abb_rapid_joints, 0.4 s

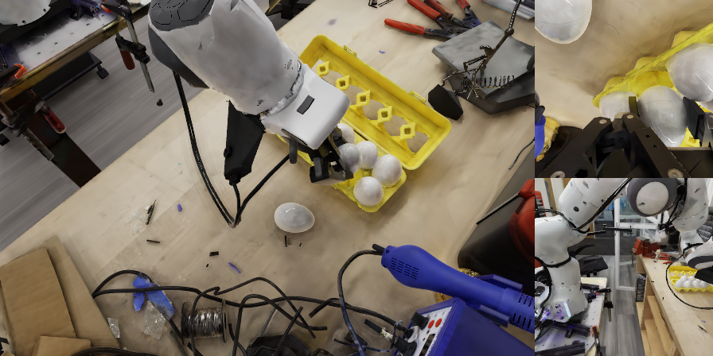R joints -23 49 33 -103 2 173 -49, 748 130 67, 42 37 -83, -66 75 1, 46. Camera 843 -155 554, -30 34 -89, 74 67 1
MoveAbsJ [-23.0,49.0,33.4,-102.9,2.1,172.8,-48.6], vmax, fine, tool0;
g_MoveTo 45.6;

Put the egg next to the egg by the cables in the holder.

MoveAbsJ [-23.3,50.5,34.2,-101.7,2.0,174.0,-49.6], vmax, fine, tool0;
g_MoveTo 60.6;
